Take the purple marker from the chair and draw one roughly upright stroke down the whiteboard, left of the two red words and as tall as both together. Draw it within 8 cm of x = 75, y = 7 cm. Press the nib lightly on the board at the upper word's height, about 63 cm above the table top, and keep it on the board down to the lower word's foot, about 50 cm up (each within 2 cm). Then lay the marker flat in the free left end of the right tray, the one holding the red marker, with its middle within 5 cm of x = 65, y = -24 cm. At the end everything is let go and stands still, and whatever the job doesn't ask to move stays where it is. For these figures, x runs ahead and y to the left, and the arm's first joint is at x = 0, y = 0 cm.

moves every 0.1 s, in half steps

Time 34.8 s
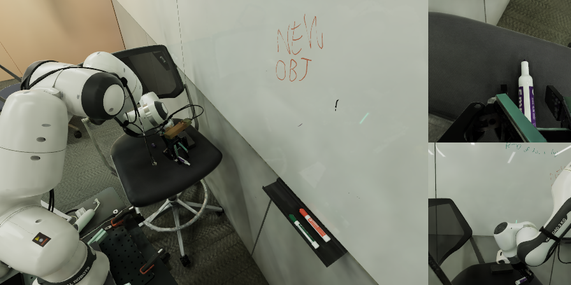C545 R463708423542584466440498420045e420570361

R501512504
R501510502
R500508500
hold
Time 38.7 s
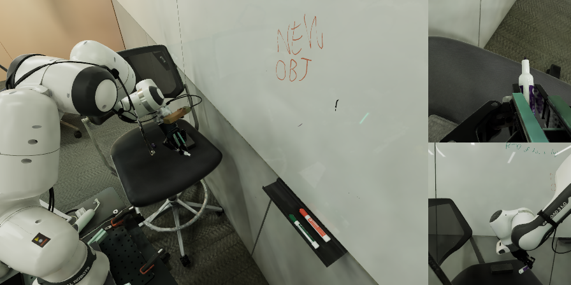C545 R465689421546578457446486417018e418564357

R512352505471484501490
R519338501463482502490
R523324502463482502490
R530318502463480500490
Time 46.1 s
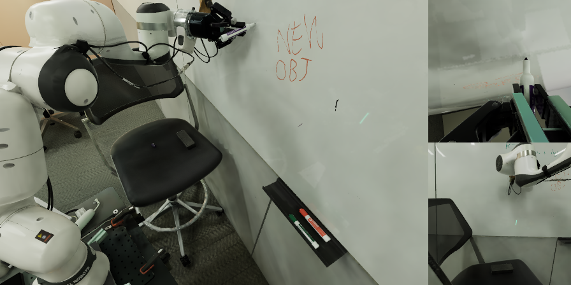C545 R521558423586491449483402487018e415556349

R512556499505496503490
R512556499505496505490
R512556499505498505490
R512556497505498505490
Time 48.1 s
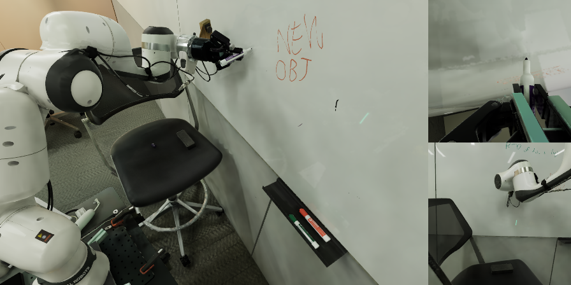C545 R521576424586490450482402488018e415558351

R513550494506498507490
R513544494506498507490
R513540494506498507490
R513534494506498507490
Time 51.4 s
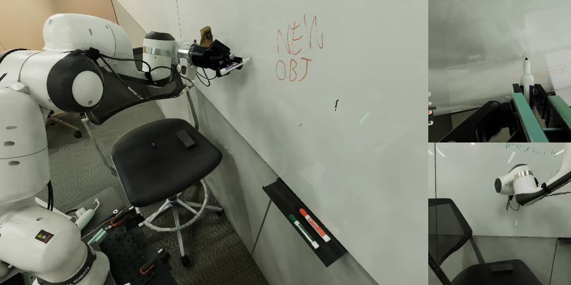C545 R521584422586494449483403483018e415558351

R435526420536514495490
R423522407539516492490
R426512416531516492490
R429514411533516491490
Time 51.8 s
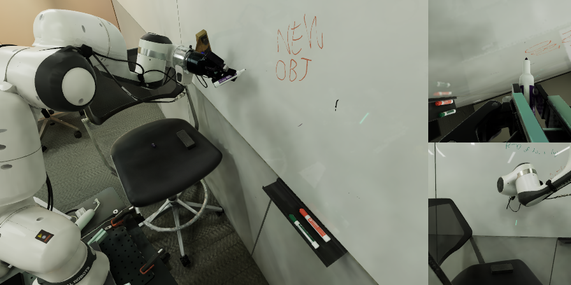C545 R516590414583502444480408467018e414555347

R432518406535518491490
R440514417529516492490
R445516411531518492490
R448522406535518491490
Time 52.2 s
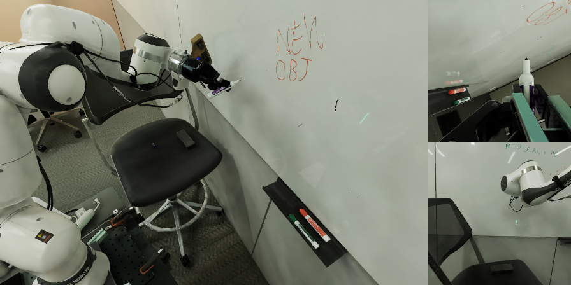C545 R511595404579509439474415453018e412551343

R456516419528516490490
R462520413530516490490
R469526407535518491490
R473520420529514492490
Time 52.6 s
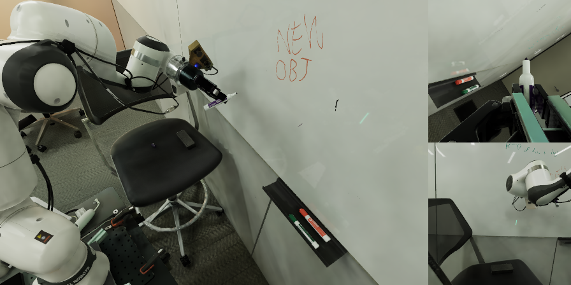C545 R509601395574516435466425443018e412548338

R482524418531514494490
R489530414535516493490
R488526425531514494490
R495530421531514492490
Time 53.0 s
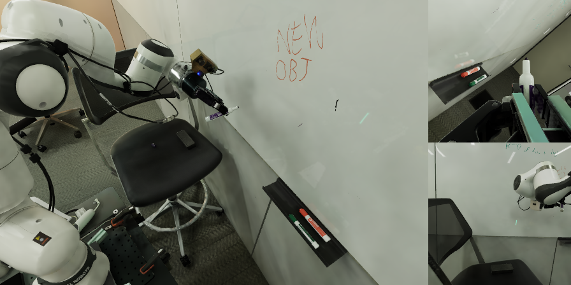C545 R510606387571523433461435435018e412546334

R501534419535516491490
R499530426530514494490
R504532422531514494490
R510534421533514493490
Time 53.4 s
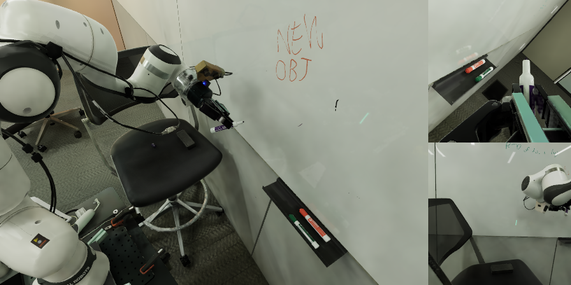C545 R514613377567532433454448428018e412544328

R506532428531514494490
R508534423531514494490
R512538420533516493490
R509536425531514494490
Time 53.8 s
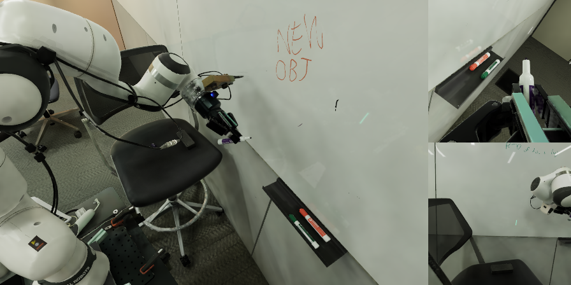C545 R519620368564541435447462424018e413542323

R513540424533516493490
R515544426533516493490
R514542430531516494490
R517546433533516493490
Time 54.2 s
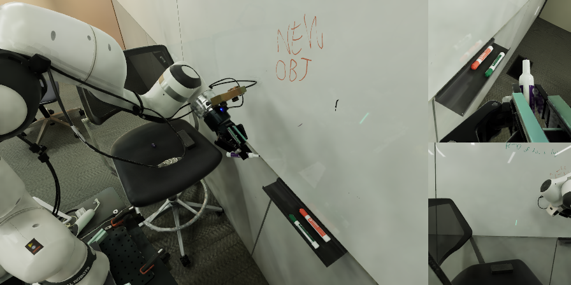C545 R526628359562549438441477423018e414541319

R522548436535516493490
R515540448531516494490
R520542451533516493490
R525546456535518493490
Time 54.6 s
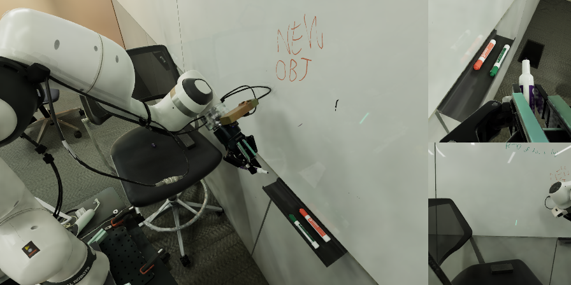C545 R532635352560556443436491424018e416541317

R518538466530514494490
R527544470531516494490
R535552476535518493490
R525544485528516495490
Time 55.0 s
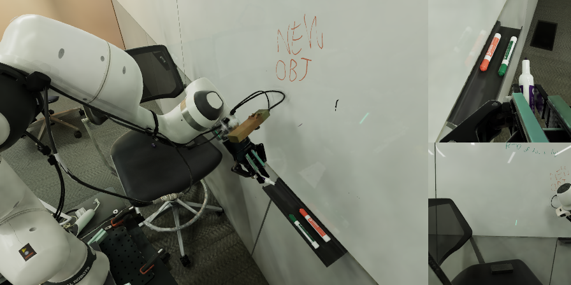C545 R539642348559564451431509429018e418541316

R534550489530518494490
R543554499533520493490
R534540503526516495490
R545544507526516495490
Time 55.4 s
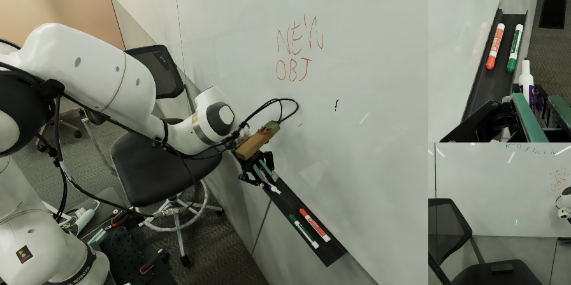C545 R545649347558570458426522436018e423543317

R553550513528518495490
R554548515526516495490
R559556513528518495490
R562564515530518494490
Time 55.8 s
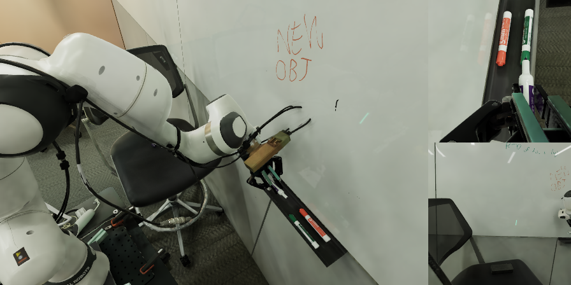C545 R552656348557575466423534446018e429546321

R556558514526516495490
R544560511517512495490
R534556512510510497490
R524552512506508498490
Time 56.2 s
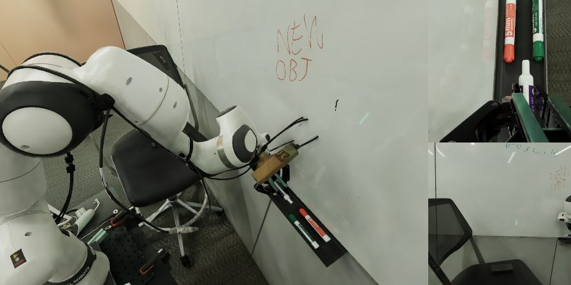C545 R559665349557577471422541454018e435551324

R520544511502506499490
R517536508
R512524505
R509520504
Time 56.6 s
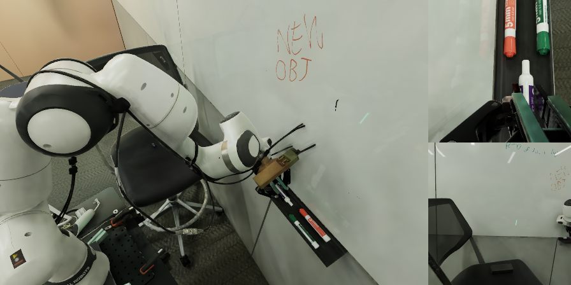C545 R561670350557577472421542455018e439554327

R507518502
R505518503
R502520501
R502522501
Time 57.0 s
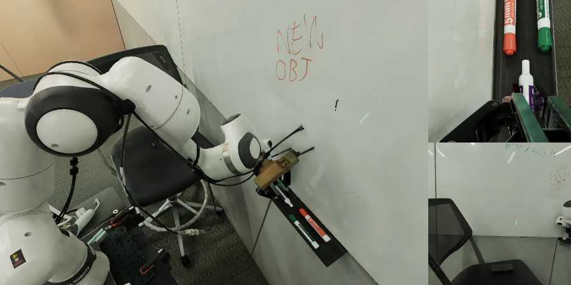C545 R562672351557577472421542455018e440556328

R502518501
R502512501
R502506501
hold
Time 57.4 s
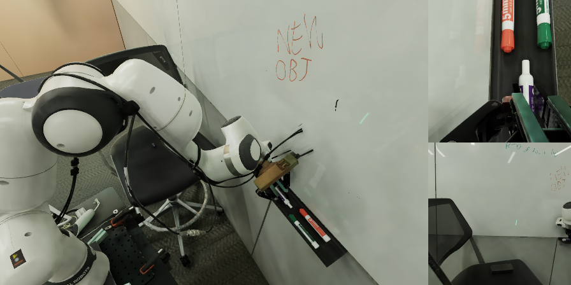C545 R562675351557578472421542456018e441557329

hold
hold
hold
hold
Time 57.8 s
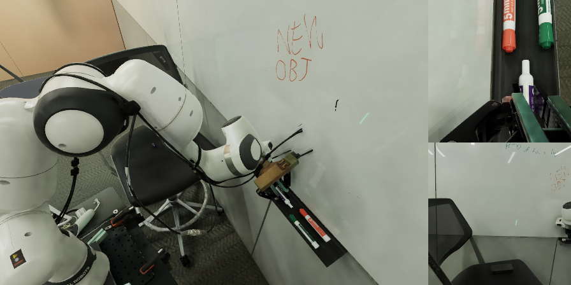C545 R562675351557577472421542456018e441557329

hold
hold
hold
hold
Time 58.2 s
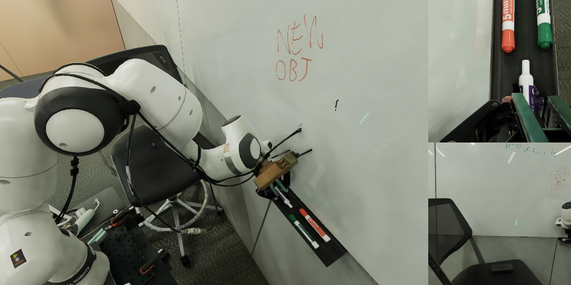C545 R562675351557577470420541456018e441557330

hold
hold
hold
R499498498502500499514
R499498498502500499513
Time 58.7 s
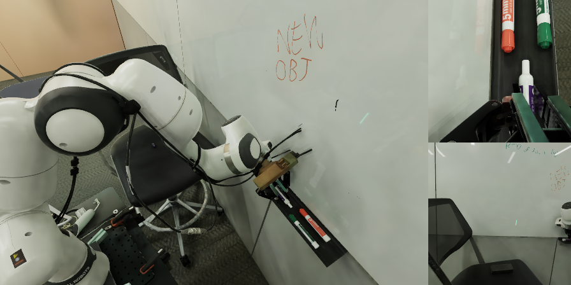C545 R562675351557577470420542456021e441557330

R499498498502500499513
R499500496500500500506
R497504497
R497504497
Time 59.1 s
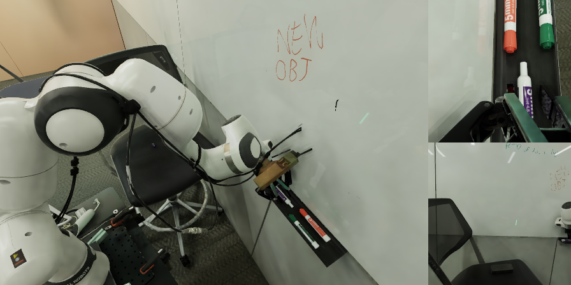C545 R562674351557577470421542456031e441557330

R497504497
R497504497
R497504497
R497504497
R497504497
R491490498
R487478499
R474450505
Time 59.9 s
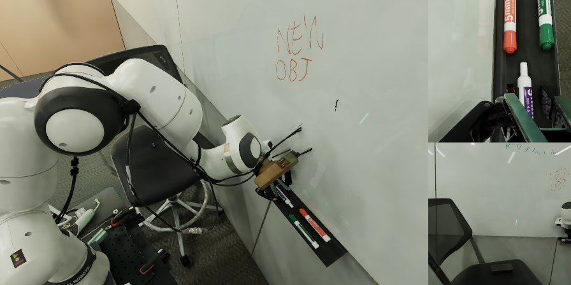C545 R562674351557577470421542456031e441556329

R461420508
R448396516
R435382519
R434398518
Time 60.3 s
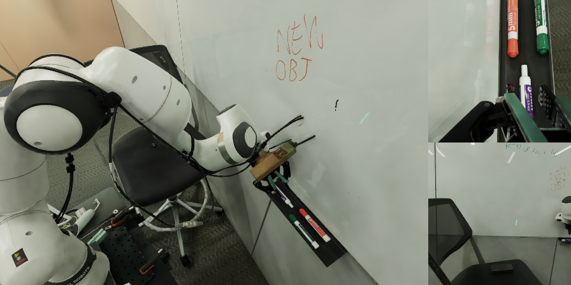C545 R559663352558575469421543456031e435552326

R440418514
R453450509502498506500
R466472505502498506500
R476486504502498506500
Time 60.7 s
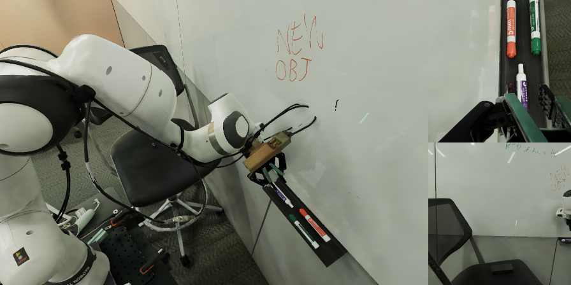C545 R554656353559575470421544456031e429547322

R483492505502498506500
R485490506502498506500
R488488507
R489486507
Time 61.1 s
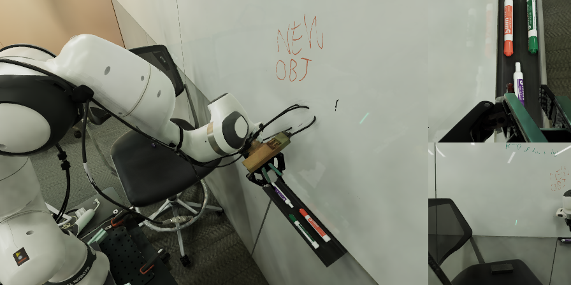C545 R553656353558576470421543456031e429547321

R491488505
R492494502
R496498501
hold
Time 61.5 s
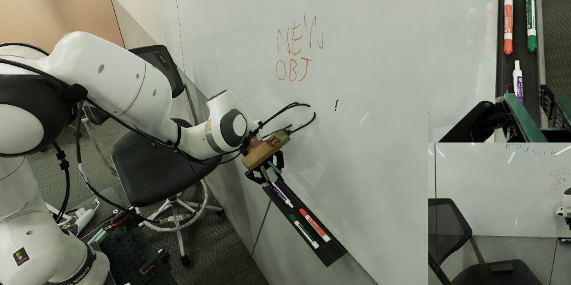C545 R552654354557577471421542456031e428546320

hold
hold
hold
hold
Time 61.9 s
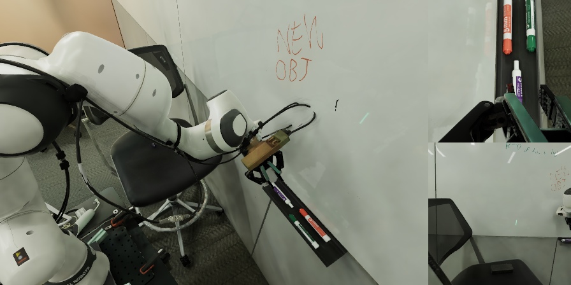C545 R551654354557577471421542456031e428546320

hold
hold
hold
hold
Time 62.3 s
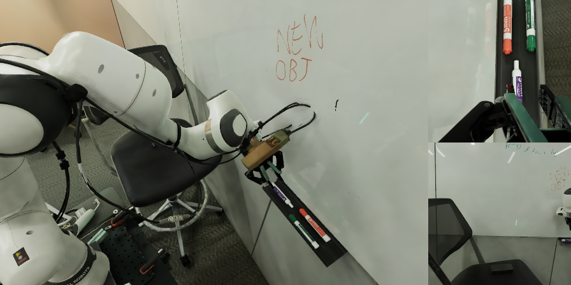C545 R551654354557577471421542456031e428546320

hold
hold
hold
hold
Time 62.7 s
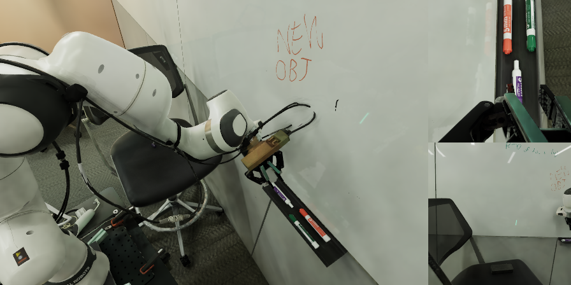C545 R551654354557577471421542456031e428546320

done
